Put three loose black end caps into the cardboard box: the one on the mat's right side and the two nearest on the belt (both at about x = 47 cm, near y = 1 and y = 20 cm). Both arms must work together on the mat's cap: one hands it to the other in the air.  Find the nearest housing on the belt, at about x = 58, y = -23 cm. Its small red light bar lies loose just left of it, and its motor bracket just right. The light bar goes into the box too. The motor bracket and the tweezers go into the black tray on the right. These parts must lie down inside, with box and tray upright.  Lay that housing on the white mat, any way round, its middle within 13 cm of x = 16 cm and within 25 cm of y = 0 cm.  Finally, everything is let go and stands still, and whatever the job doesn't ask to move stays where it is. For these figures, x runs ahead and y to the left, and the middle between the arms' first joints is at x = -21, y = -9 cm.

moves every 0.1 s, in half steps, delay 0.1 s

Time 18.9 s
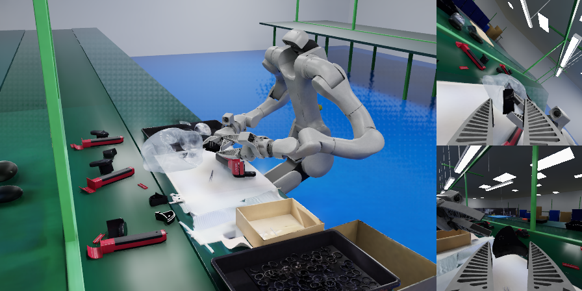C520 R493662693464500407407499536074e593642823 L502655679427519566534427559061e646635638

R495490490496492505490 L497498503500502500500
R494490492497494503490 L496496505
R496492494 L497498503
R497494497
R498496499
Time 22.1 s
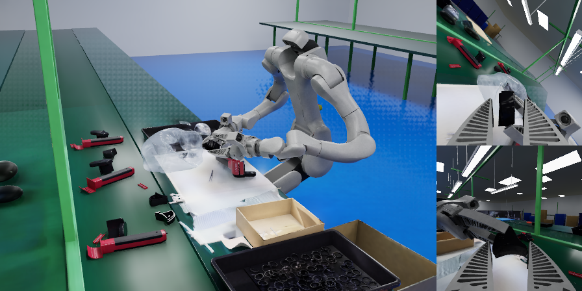C520 R492661691468497405405497532074e589644822 L492658690428519567535427558061e637640636

hold
hold
hold
L500498500500502500460
L500498500500502500460
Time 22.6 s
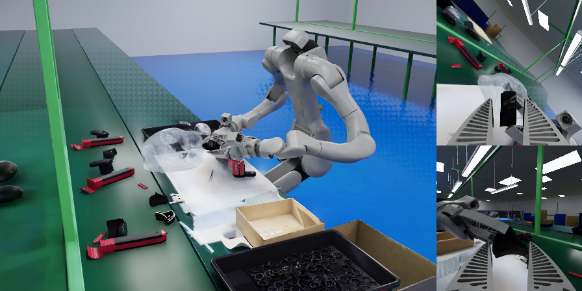C520 R492661691468497405405497532074e589644822 L492658689428519567535427558052e637640636

L501500503500500500466
L501502503500500500480
L502502501500500500480
L502500501500502500480
hold
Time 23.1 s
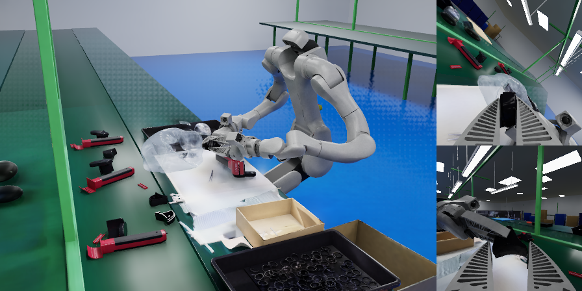C520 R492661691468497405405497532074e589644822 L492658689428519567535427558029e637640636

hold
hold
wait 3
R500500500500500500524
R500500500500500500524
R500500500500500500521
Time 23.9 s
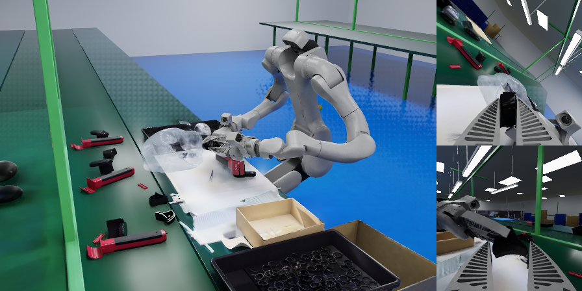C520 R492661691468497405405497532084e589644822 L492658689429519567536427558029e637639636

hold
hold
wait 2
R505500517
R510500531
R523504549
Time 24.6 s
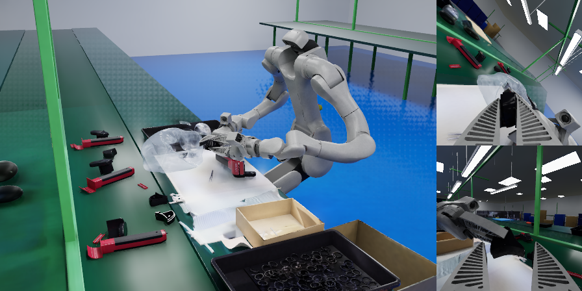C520 R492660693468497405405497532095e590643823 L492658689429519568536427558029e637639636

R532506560
R527508550503500499500 L507502481
R520510535503502497500 L513504462498498499490
R511504527503504497500 L521508446494498498490
R507502528503506497500 L526508439494498498490
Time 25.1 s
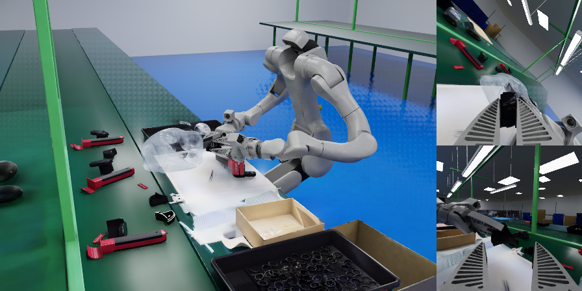C520 R496660704467498406406497533095e595636829 L494658684428519567535427559029e639637634

R503500529503506497500 L529512436492498497490
R501500528504506495500 L531512437492500497490
R497500527504506495500 L529510436491500497490
R498502525504506495500 L527508435491498497490
R495502526504508495500 L529508436491498497490
